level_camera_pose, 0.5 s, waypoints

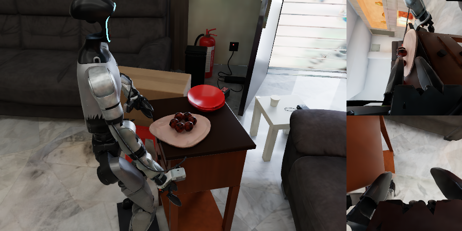R 16 929 708, 57 82 -8, 13 -19 -97, 78. L -97 725 988, 62 13 -77, -15 99 5, 24. Camera 1509, 0 60 80, 100 0 0
R504732427557582492513481403078 L476681497562513423485599505024

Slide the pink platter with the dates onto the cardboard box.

L473684494560512421484599503024
